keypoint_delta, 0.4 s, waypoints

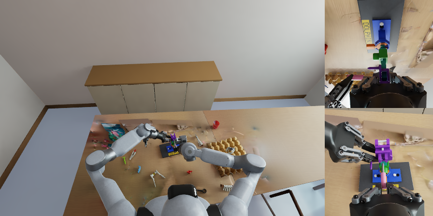R 84 1107 556, -18 85 50, 97 5 25, 11. L 53 1111 630, 69 70 18, -25 0 97, 22. Camera 1290, -2 75 66, 100 2 0

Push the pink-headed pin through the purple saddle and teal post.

R499493514512506494490506488 L500500500505500479495500521
